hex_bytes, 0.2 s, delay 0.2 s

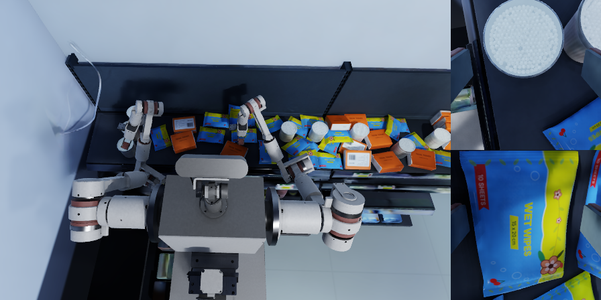R 80 1149 695, 0 97 25, 2 -25 97, 78. L -432 1053 604, -41 91 9, 21 0 98, 77. Camera 1171, 0 88 47, 100 0 0

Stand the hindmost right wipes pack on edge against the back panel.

7FD8197F480380880700D800800800800800800000
